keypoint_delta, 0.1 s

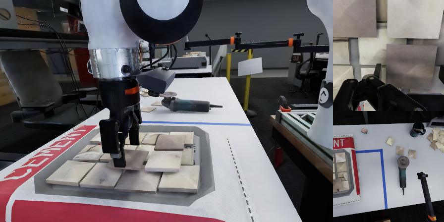R -94 212 360, 0 100 0, -16 0 -99, 85. Camera 310, -2 31 95, 100 6 0

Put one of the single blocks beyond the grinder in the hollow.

R501480529503501505501501496
